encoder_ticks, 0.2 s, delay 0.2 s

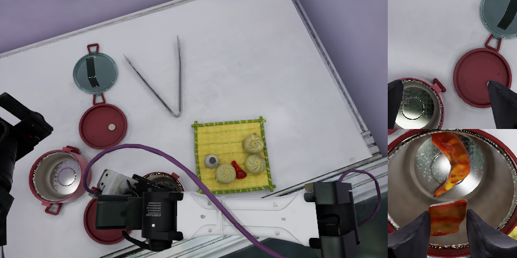R joints 70 115 99 -55 8 20, 157 96 114, 22 24 -94, 75 -66 0, 32. L joints -7 77 74 -31 -15 -17, 392 292 263, 81 16 -57, 26 -96 9, 82. Camera 156 -4 755, 22 -8 -97, -34 -94 0
2843,3361,3174,1420,2139,2275,32,1971,2925,2887,1690,1882,1856,82

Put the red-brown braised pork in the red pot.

2841,3384,3064,1558,2136,2274,12,1971,2925,2887,1690,1882,1856,82
